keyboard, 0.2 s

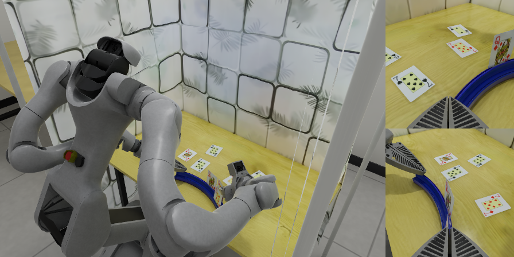R 118 819 785, -25 69 68, 94 0 34, 1. L -41 885 971, 78 62 10, 13 0 -99, 0. Camera 945, 0 56 83, 100 0 0

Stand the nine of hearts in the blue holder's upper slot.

R> f3 x1 L> a2 f3
